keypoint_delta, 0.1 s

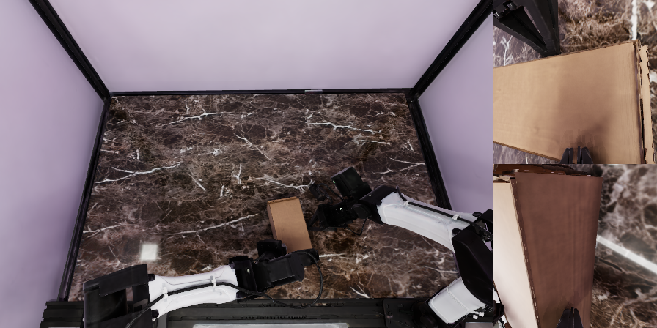R 183 871 199, -64 76 -15, 75 65 11, 2. L 93 843 134, 40 76 51, 17 48 -86, 3. Camera 908, -1 91 42, 100 1 0

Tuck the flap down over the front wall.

R498486503500501505493495505 L496506499495506495494501502
